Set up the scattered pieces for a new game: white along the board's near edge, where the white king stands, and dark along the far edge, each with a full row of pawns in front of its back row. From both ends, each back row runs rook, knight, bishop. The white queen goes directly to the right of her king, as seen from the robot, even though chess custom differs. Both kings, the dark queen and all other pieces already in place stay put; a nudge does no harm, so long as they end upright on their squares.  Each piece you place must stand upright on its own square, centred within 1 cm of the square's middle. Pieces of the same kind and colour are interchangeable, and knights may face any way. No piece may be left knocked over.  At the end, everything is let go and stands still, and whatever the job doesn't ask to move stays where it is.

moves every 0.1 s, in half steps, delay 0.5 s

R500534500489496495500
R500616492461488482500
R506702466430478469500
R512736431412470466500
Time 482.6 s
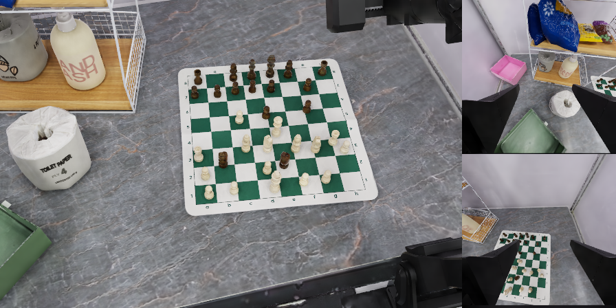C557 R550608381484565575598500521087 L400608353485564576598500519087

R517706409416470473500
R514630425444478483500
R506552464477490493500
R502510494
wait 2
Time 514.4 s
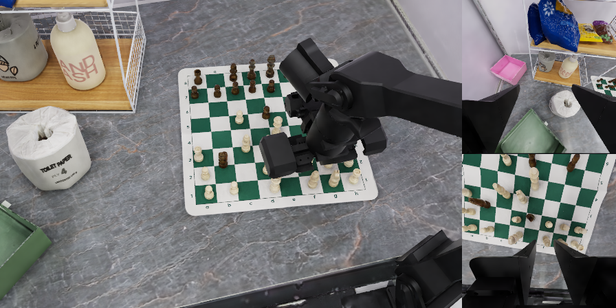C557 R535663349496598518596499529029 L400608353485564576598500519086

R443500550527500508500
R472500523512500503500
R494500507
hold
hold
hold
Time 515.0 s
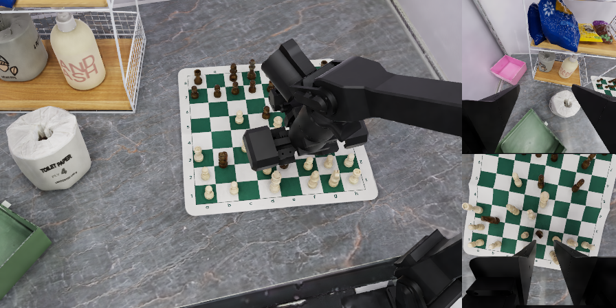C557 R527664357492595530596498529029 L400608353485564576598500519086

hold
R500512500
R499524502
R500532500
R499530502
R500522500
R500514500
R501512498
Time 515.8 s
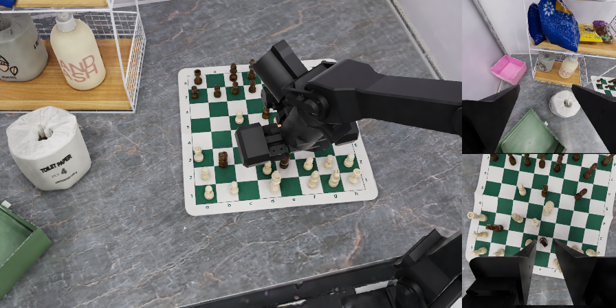C557 R525666358492594533596498529029 L400608353485564576598500519086

R500510500
R500506500
R500504500500500500471
R502502499500500500471
R501484498500500500485
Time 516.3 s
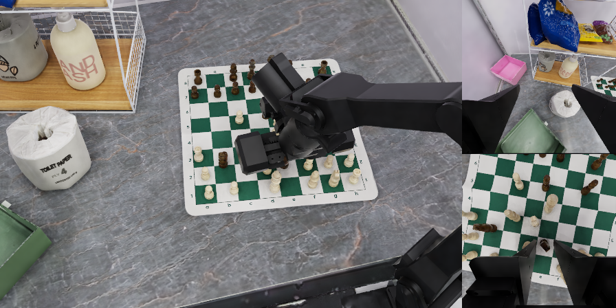C557 R525671359492594533596498529029 L400608353485564576598500519086

R501468498500500500488
R503426511502500501488
R507396525500500500488
R504426520
R502476507
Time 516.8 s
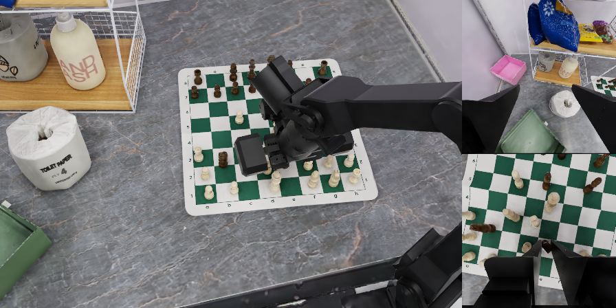C557 R525672359492594533596498529012 L400608353485564576598500519086

hold
hold
hold
hold
R498500512
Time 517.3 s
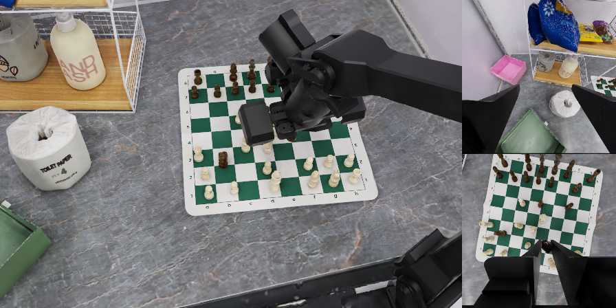C557 R526656362492594533596498529012 L400608353485564576598500519086

R496498543
R496498582
R504502620
R517512645
R532524658
R550536655
R556542634
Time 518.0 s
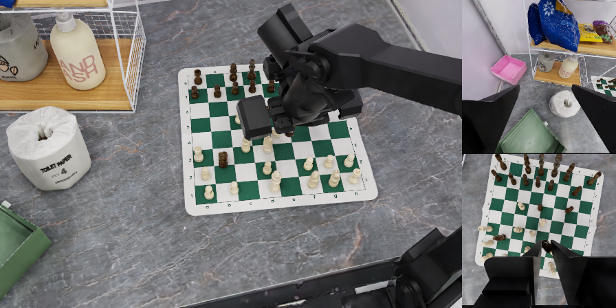C557 R525656367492594533596498529012 L400608353485564576598500519086

R553540603
R536526563
R513510525
R503502505
hold
